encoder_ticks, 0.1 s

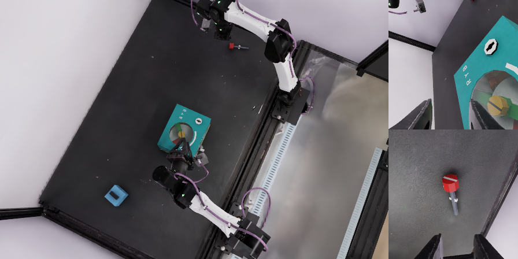R joints -10 119 112 -89 16 -20, 359 -414 148, -15 -25 -96, 21 -95 22, 22. L joints -10 80 49 -6 59 98, 309 100 209, 24 -92 -30, -49 15 -86, 27. Camera 192 275 1369, 9 -20 -98, -90 -43 0
1939,3402,3323,1031,2229,1818,22,1935,2957,2600,1982,2724,3158,27

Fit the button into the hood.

1903,3478,3386,981,2206,1698,21,1935,2957,2600,1982,2724,3158,26
